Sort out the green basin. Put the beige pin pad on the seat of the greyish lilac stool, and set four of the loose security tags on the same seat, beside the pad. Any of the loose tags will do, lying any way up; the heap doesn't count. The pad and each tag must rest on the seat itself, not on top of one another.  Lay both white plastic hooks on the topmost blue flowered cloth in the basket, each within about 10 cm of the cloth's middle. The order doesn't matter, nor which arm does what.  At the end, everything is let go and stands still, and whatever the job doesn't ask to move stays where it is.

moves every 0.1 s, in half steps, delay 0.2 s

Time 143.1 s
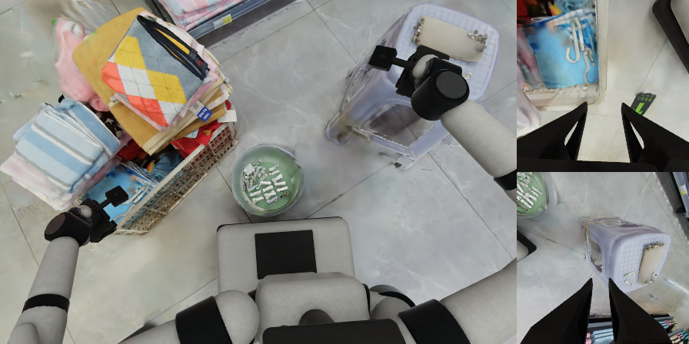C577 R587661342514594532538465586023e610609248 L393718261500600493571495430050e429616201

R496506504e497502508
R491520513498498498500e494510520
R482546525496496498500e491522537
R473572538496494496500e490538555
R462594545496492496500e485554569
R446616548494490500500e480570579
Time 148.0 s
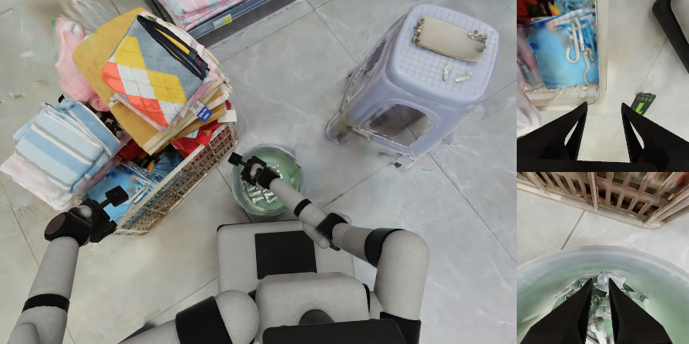C577 R486801319461590519543500590023e552708257 L393718261500600493571495430050e429616201

R500498504502500500495
R500498504500500500492
R500498502500500500492
R500500502500500500493
R500498502500500500495
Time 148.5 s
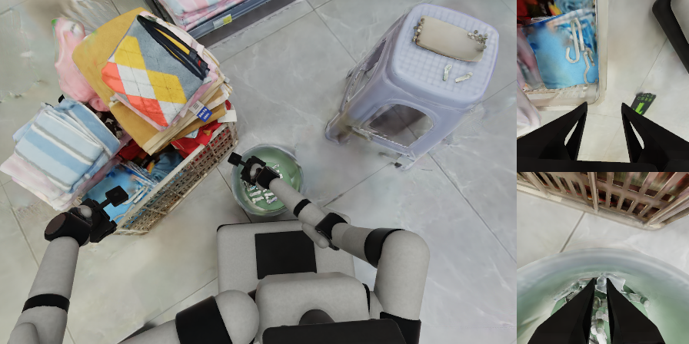C577 R486801319461590519543500590014e552708257 L393718261500600493571495430050e429616201

R500498502500500500495
R500500500500500500495
R498486502496500494506
R496472502493500487500
R494454506493498483500
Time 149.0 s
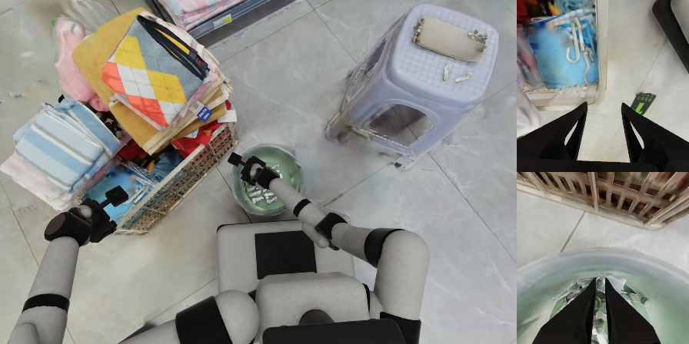C577 R486801319463591518544500590013e552707257 L393718261500600493571495430050e429616201

R489442507495496486500
R500426506497494490500
R514420501496492494500
R524434502498494496500
R530456498498496494500
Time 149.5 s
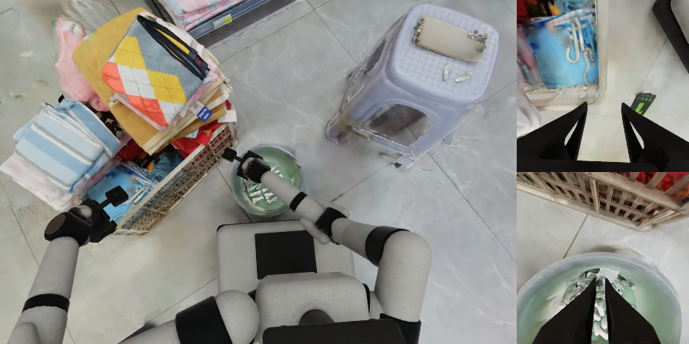C577 R485785320472595513540499591013e553705261 L393718261500600493571495430050e429616201

R517480493496496496500
R504494496
hold
R500502494
R500502494
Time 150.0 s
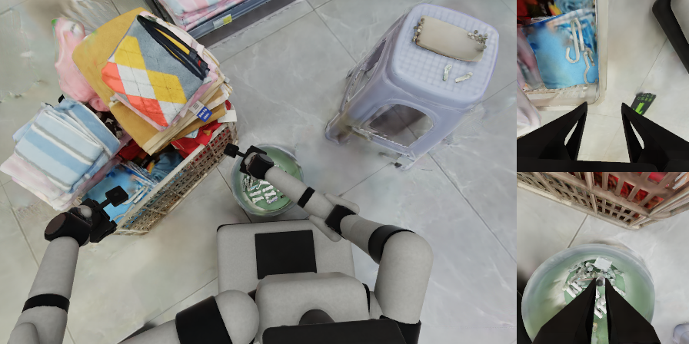C577 R489779321475596512539498592013e558704263 L393718261500600493571495430050e429616201

R500502494
R502502496
hold
hold
hold
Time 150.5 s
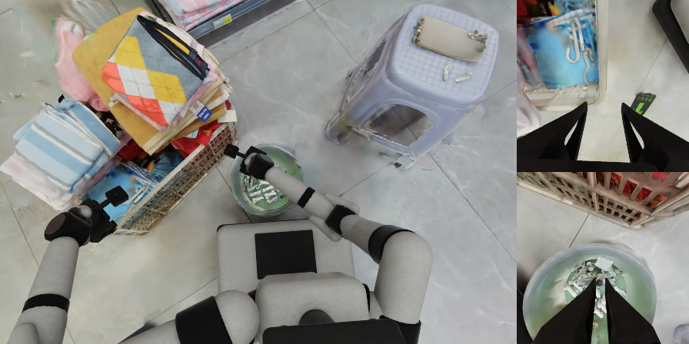C577 R489779320475596511539499592013e559703263 L393718261500600493571495430050e429616201

hold
R512472507502500496500
R523446512505502490500
R540416529511502487500
R552402534511502485500
R569404537511504485500
R577410540511504485500
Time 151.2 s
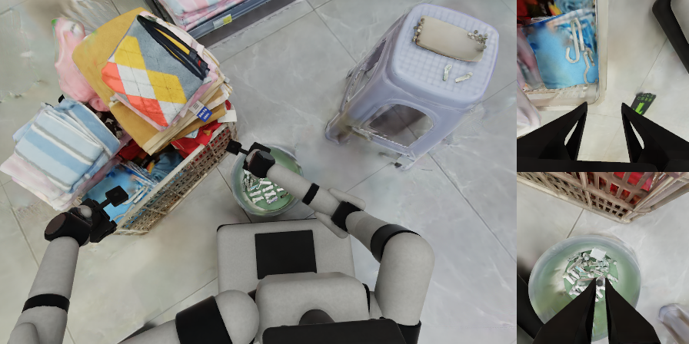C577 R496765323484597515539492592013e565699267 L393718261500600493571495430050e429616201

R585420541509502485500
R589424543509502487500
R593422543509504487500
R595420545511504485500
R596416552511502487500
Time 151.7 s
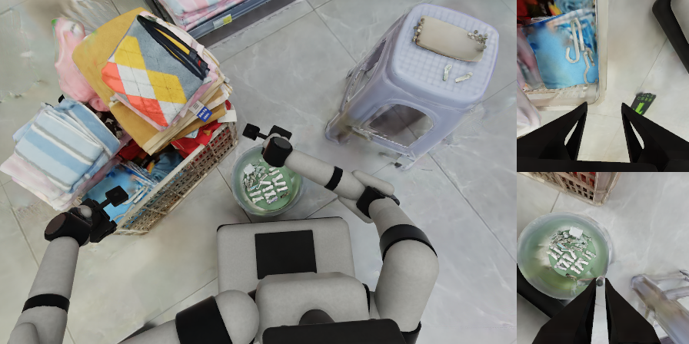C577 R516745330495598520540483590013e579684275 L393718261500600493571495430050e429616201

R596416552511502487500
R595422541509502489500
R590422535507502490500
R589420537507502492500
R591420539507502492500
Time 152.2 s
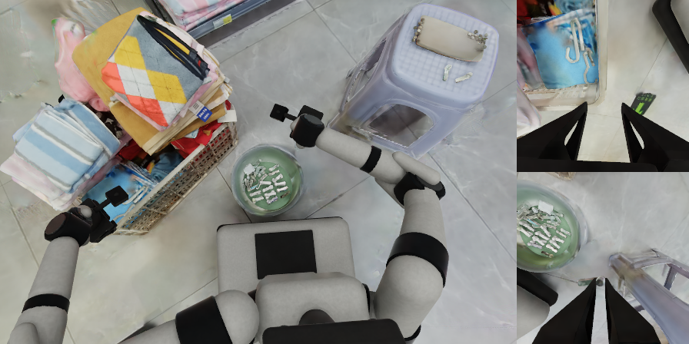C577 R540725341506596527540473588013e593662278 L393718261500600493571495430050e429616201

R591420537506500494500
R592420535504500494500e538398471
R594418535504500496500e531398466
R595414539506502496500
R597414538506504496500
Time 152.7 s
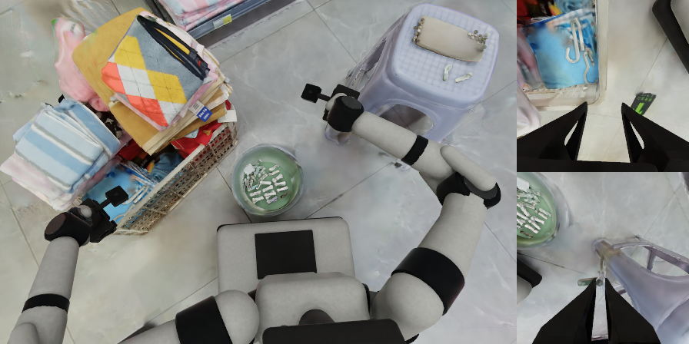C577 R562707348510595529538470587013e603641273 L393718261500600493571495430050e429616201

R594420533504502496500
R597424538504500494500
R599426542504500494500
R585448537
R572466534
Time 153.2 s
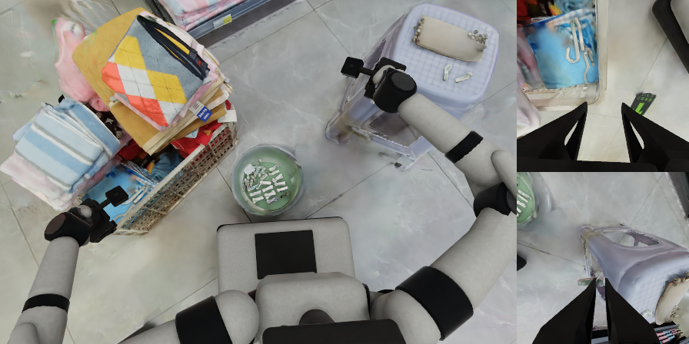C577 R585688357513594531538467586013e608626265 L393718261500600493571495430050e429616201

R562474533
R544480525
R546486528
R552492534
R565492541
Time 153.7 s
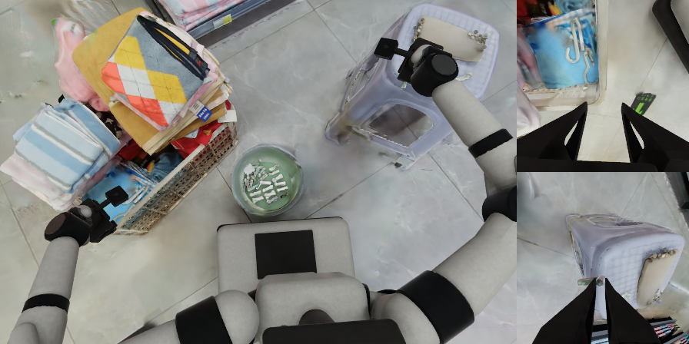C577 R602681364514594531538466586013e608624263 L393718261500600493571495430050e429616201

R542504527
R534508527
R541504537
R555504538
R542520527
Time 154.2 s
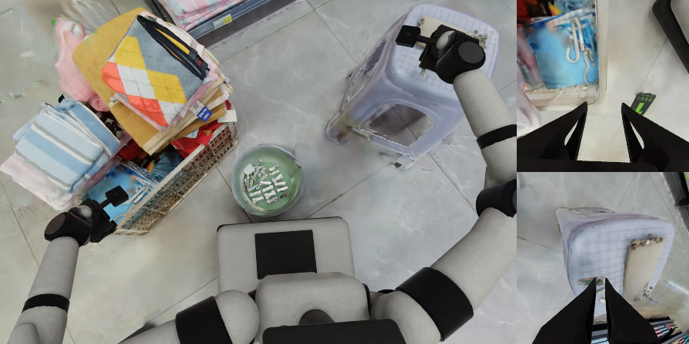C577 R617679373514594532538465585013e607626267 L393718261500600493571495430050e429616201

R525534520
R503544514
R499546508
R500532506
R500516506
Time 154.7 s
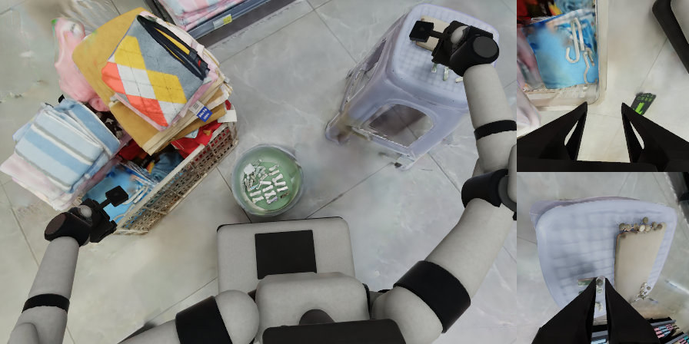C577 R622686375514594530539467586013e605630270 L393718261500600493571495430050e429616201

R500510504502500498514
R498510504502500498512
R498508502502500498508
R498504502
R496506502
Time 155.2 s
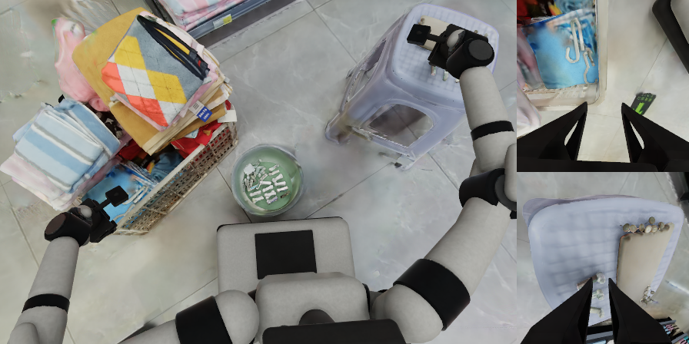C577 R622687376514594532539465585023e605631271 L393718261500600493571495430050e429616201

R500504502
R492476495
R487446489
R458426467
R440418449
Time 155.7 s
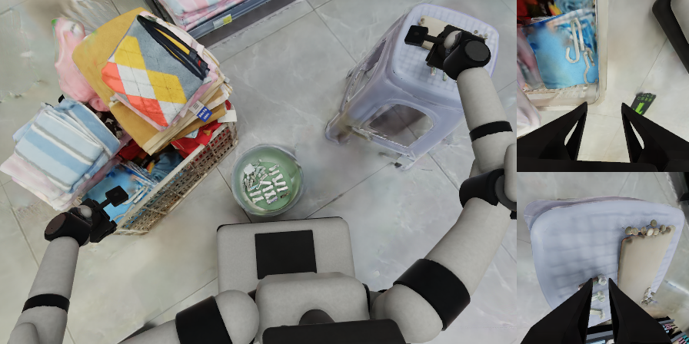C577 R620686375515594531538466586023e606629269 L393718261500600493571495430050e429616201

R436438449
R447456456
R455468456
R470476470
R466472473
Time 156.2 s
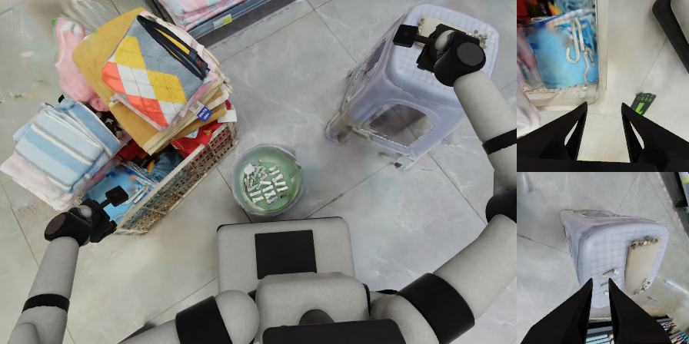C577 R605674363514594531538466586023e609620261 L393718261500600493571495430050e429616201

R461470463
R445468458
R462470473
R468474473
R468478467
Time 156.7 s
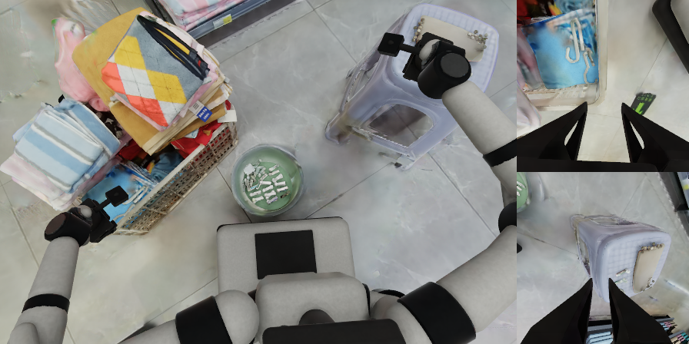C577 R593668355514594532537466586023e609616256 L393718261500600493571495430050e429616201

R460476469
R468474477
R479482482
R483488485
R485488487
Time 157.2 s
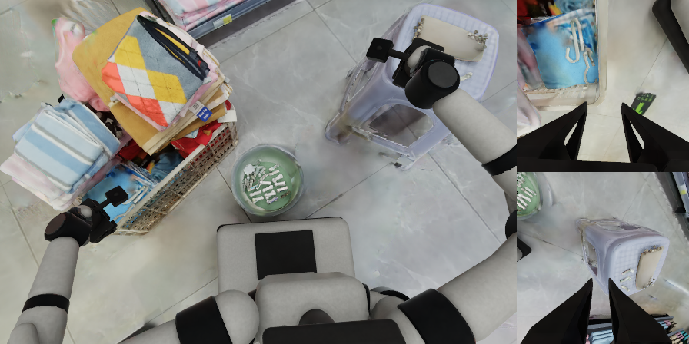C577 R586664348514594532538465586023e609612254 L393718261500600493571495430050e429616201

R487488489
R487490489
R487492489
R489492489
R489490491
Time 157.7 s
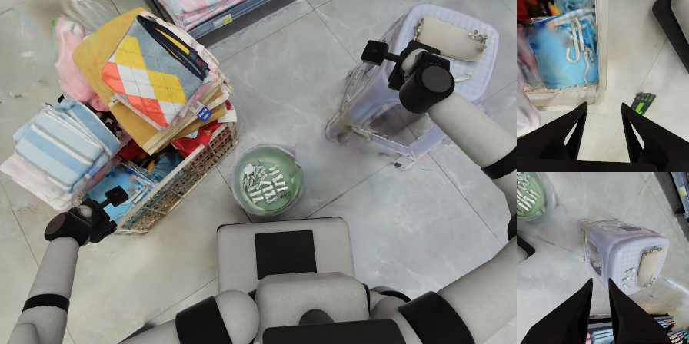C577 R583662346514594532538465586023e609611253 L393718261500600493571495430050e429616201

R490492493
R494494496
R496496496
R498498498
hold
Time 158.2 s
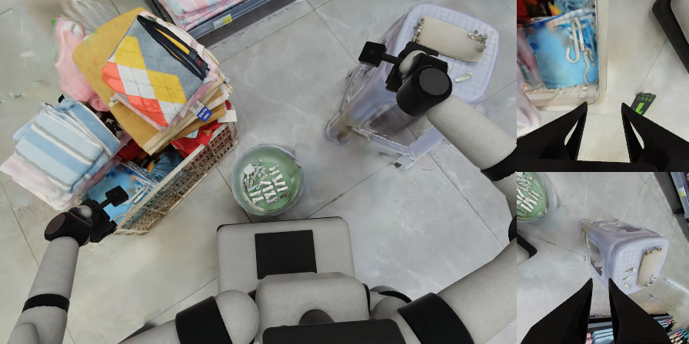C577 R582661344514594532538465585023e608611253 L393718261500600493571495430050e429616201

R498496498
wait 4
R498506504e500502504
R491518513500496500500e497510516
R480538527e494524532
R467560542500494500500e488540551
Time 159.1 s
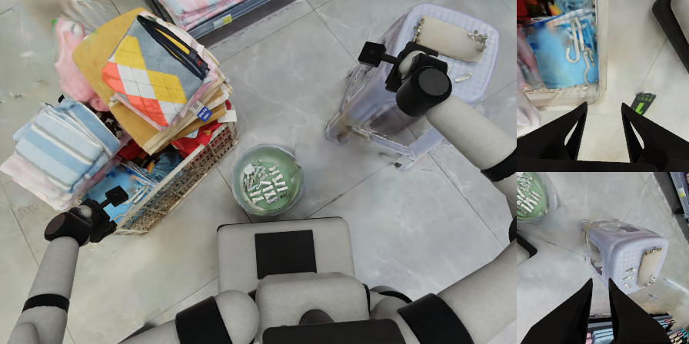C577 R581662345515593532538464585023e608612255 L393718261500600493571495430050e429616201

R452578552500490500500e485556563
R442598554502490502500e481572569
R430618553502490506500e476588572
R418636548499492510500e470606572
R409648541499492512500e463622565
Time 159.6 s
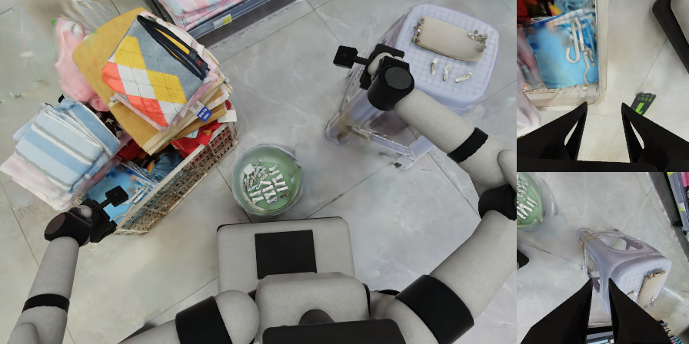C577 R569681356511593535532464588023e603626267 L393718261500600493571495430050e429616201

R398660526499494516500e456636555
R393668512499498518500e451646540
R392670496496504520500e442650524
R393670480494508522500e435652507
R396666466494512524500e431650489
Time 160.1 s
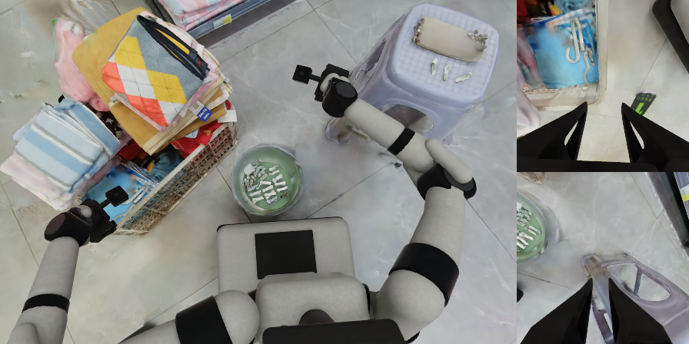C577 R544719363497593536534467588023e593657278 L393718261500600493571495430050e429616201

R401662452492518523500e428642472
R409656437488522521500e423630460
R417644425487522517500e422616448
R426630420485524515500e422602442
R436620415483526513500e427586438
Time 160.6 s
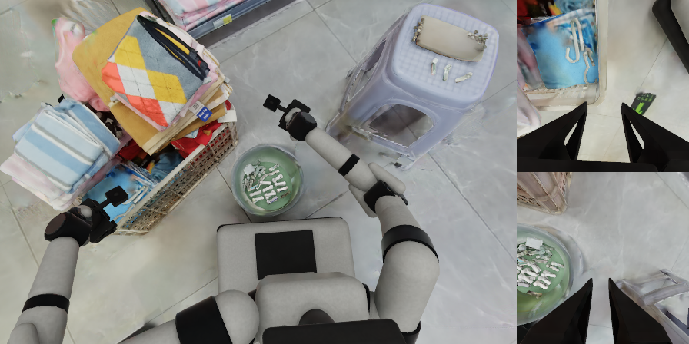C577 R521756352486594532552480583023e576689273 L393718261500600493571495430050e429616201

R444606416483524511500e430568439
R452592416483522509500e438554443
R464578425484520505500e448540450
R473562436486516503500e455530458
R482544450490512501500e468520467
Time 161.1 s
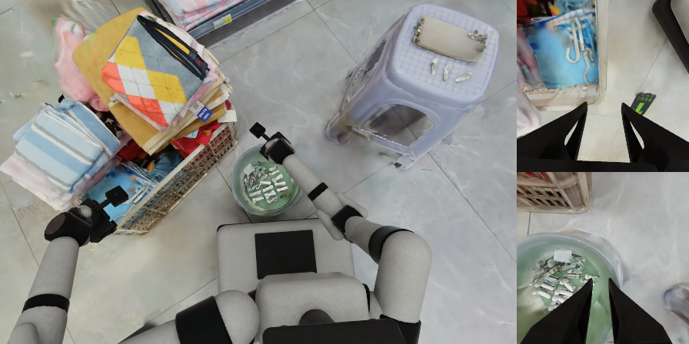C577 R508781333483596522568496573023e561706261 L393718261500600493571495430050e429616201

R490526469494508500500e481512481
R499514486e491504491
R504506498
R508506501
R508506499
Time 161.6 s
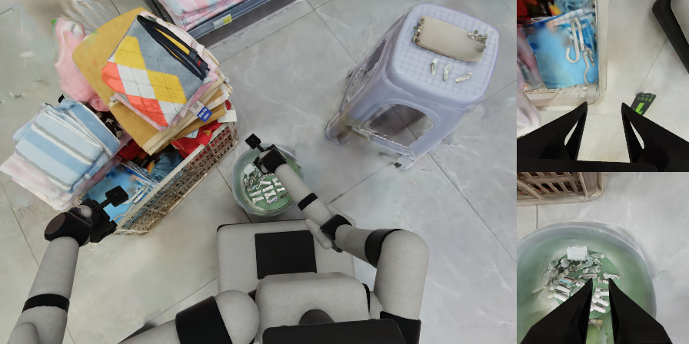C577 R505786326483597518572500569023e555710256 L393718261500600493571495430050e429616201

R508506501
R508506501
R504506498
hold
hold
hold
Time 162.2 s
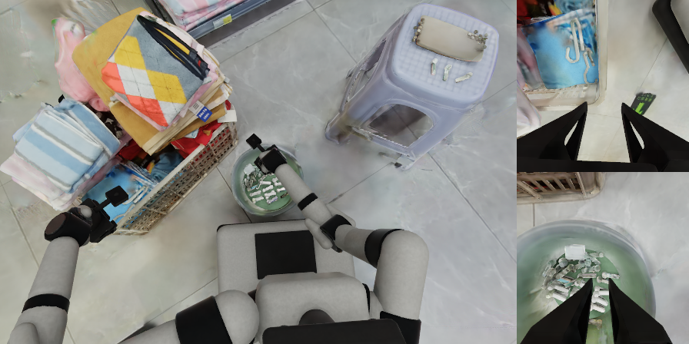C577 R506787326484597518573499569023e554709256 L393718261500600493571495430050e429616201

hold
R493518508
R489538513
R485542515502500502500
R480530525508502507500
R480520523511500509500
R487516515511500511500
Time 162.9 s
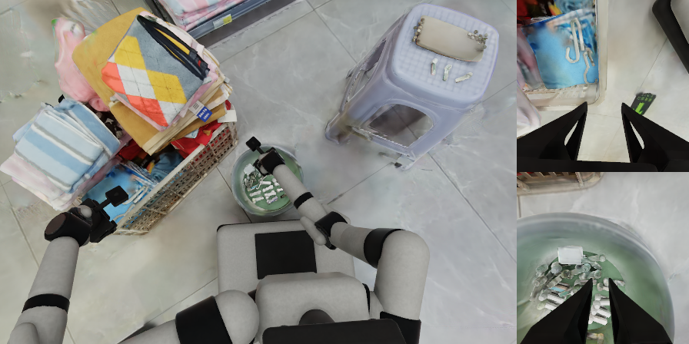C577 R504796328483597519574500568023e551708257 L393718261500600493571495430050e429616201

R491516511515500513500
R496524506515500513500
R500524498511500511500
R504516502509500509500
R500512502506500504500
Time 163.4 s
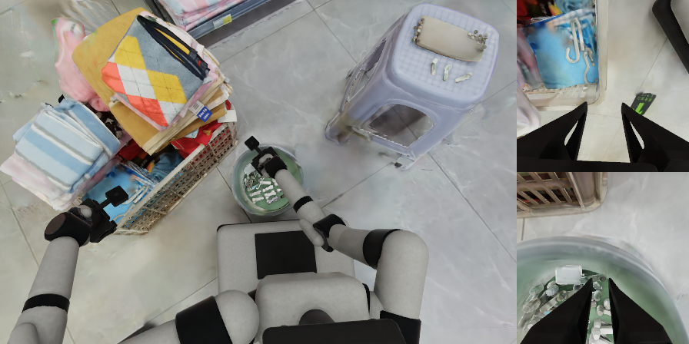C577 R501801331472591531573500568023e550710255 L393718261500600493571495430050e429616201

R502510502
R500506502
R495498508
R497496510502500502495
R499494508502500500495
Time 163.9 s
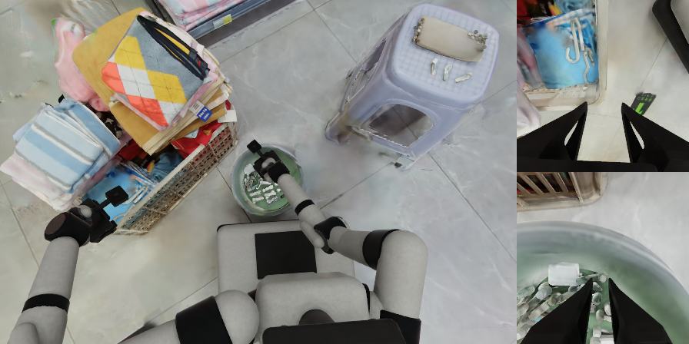C577 R501804330471590532574500568023e551710254 L393718261500600493571495430050e429616201

R500494506500498500492
R500494506500498500492
R499494508502500500493
R500498504502500500495
R498500500500498500495
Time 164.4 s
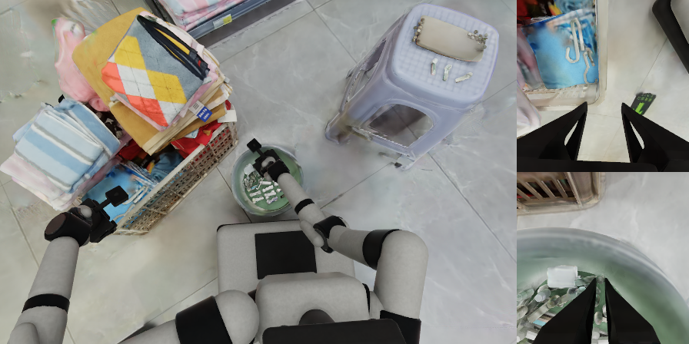C577 R501803331471590532574500568012e550710255 L393718261500600493571495430050e429616201

R500500500500500500495
R502484502492500493506
R498468502487500489500
R496446506487494487500
R493434510489488489500
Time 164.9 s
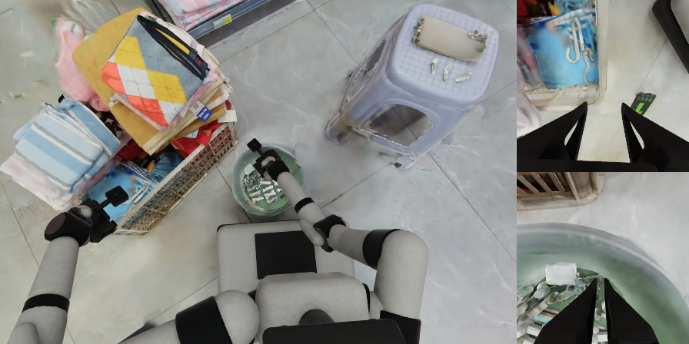C577 R503801330476593527574499567011e551709256 L393718261500600493571495430050e429616201

R508426507494476494500
R526428500496468496500
R534448497496474496500
R532464500496480494500
R514482499498490498500
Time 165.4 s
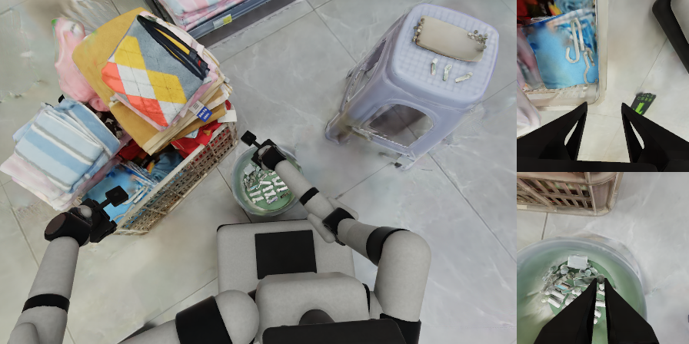C577 R503783331477596518559499581011e558706261 L393718261500600493571495430050e429616201

R504492500
hold
R502502496
R500502496
hold
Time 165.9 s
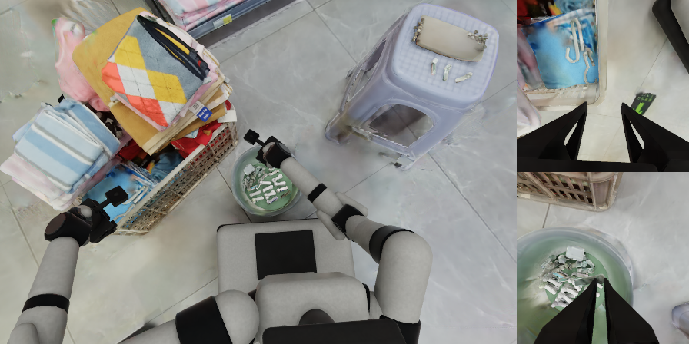C577 R505781332477596516555499584011e563705262 L393718261500600493571495430050e429616201

hold
hold
R512476505502498494500
R523450512505496490500
R536420525507494486500
R550402534509496483500
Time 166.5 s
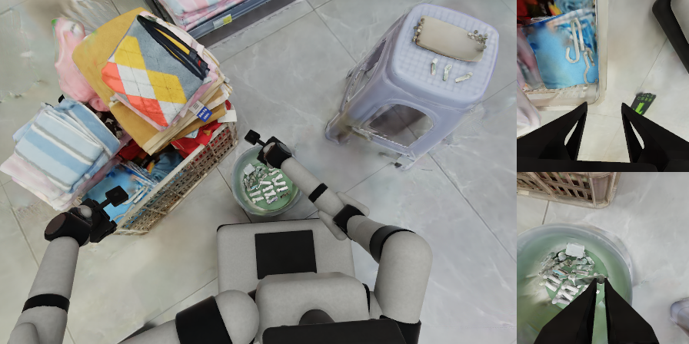C577 R507777331480597516554497584011e566703264 L393718261500600493571495430050e429616201

R562400535509496483500
R566404533507494483500
R576410534507496483500
R575410536509496485500
R577412536507496485500
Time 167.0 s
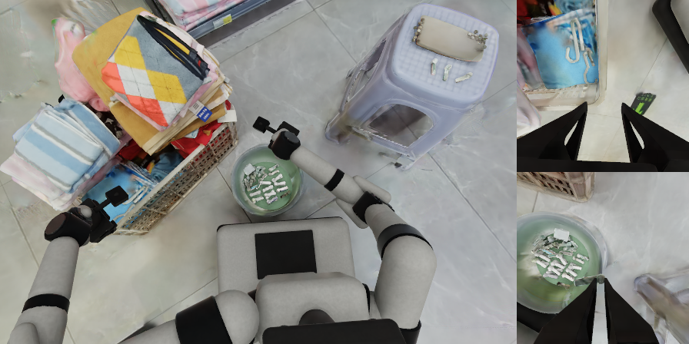C577 R522753338493597522550484585011e577691272 L393718261500600493571495430050e429616201

R580414534505496484500
R579410536507496485500
R580410534507496486500
R580412530505498488500
R582412530505498488500
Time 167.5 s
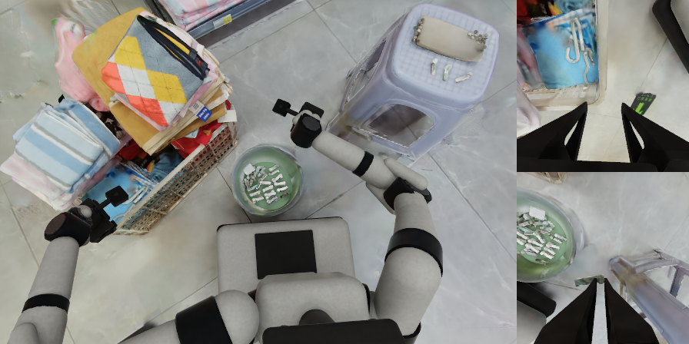C577 R540731346504596527544474586011e591672277 L393718261500600493571495430050e429616201

R580410530507496490500
R578410530505498492500
R582414528502500494500e538406481
R580414526502498494500e534408477
R588408531506500494500
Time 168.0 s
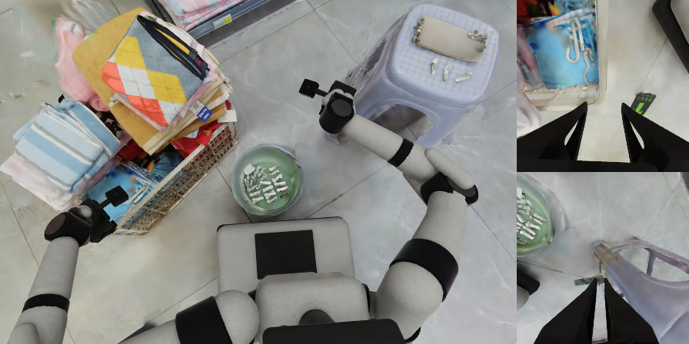C577 R561708353510595529540470586011e602650274 L393718261500600493571495430050e429616201

R586408529504500494500
R586416531
R588416533
R580436534502500496500
R570454535
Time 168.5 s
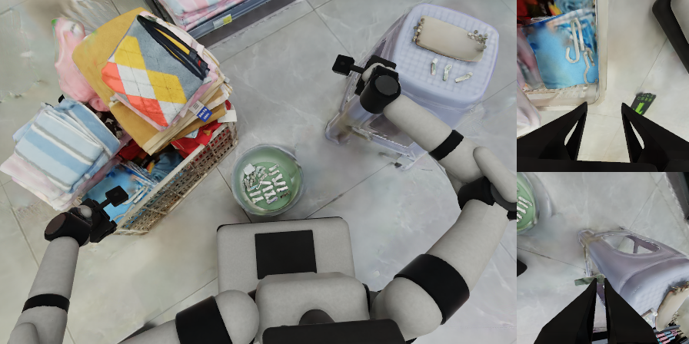C577 R580690359512595530539468586011e608635269 L393718261500600493571495430050e429616201

R562464535
R538476523
R544482529
R547488540
R561488547
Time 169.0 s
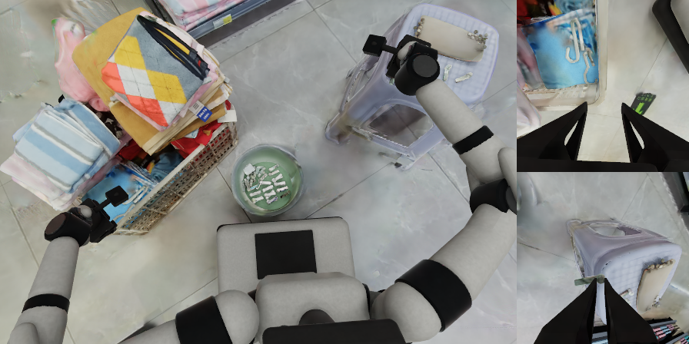C577 R594682366514594531538466586011e608631268 L393718261500600493571495430050e429616201

R536496529
R530506530
R537508541
R547506540
R532520527
